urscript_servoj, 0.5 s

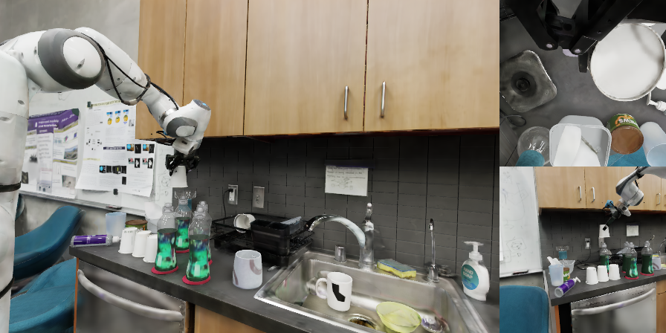R joints -21 3 25 -104 41 125 101, 660 150 459, 32 57 -76, -88 47 -3, 62. Camera -163 -563 499, 91 41 0, 41 -91 4
servoj([-0.3627, 0.0526, 0.4286, -1.8234, 0.7099, 2.1878, 1.7683])
rq_move(75)

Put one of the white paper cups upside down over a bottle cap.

servoj([-0.3596, 0.1754, 0.4249, -1.7512, 0.6817, 2.2017, 1.7624])
